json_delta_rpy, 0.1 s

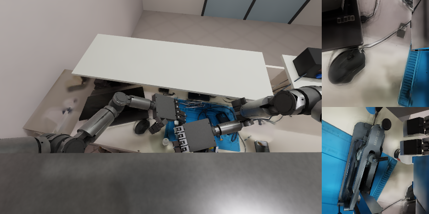R 180 -133 100, 12 5 -99, -50 -86 -11, 47, tips -108 -46 146, -124 -93 145, -103 -113 148, -51 -80 43, -35 -101 42. L 307 10 98, -6 49 -87, 72 -58 -38, 164, tips -105 7 160, -198 180 113, -175 203 111, -47 84 40, -29 104 40. Base. Camera 37 0 799, 47 0 -88, 0 -100 -1

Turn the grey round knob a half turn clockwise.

{"right": {"position": {"x": 4.1, "y": 3.9, "z": 0.5}, "rotation": {"roll": 0.3, "pitch": -1.1, "yaw": 2.1}, "grip": 0.28}, "left": {"grip": 0.96}}
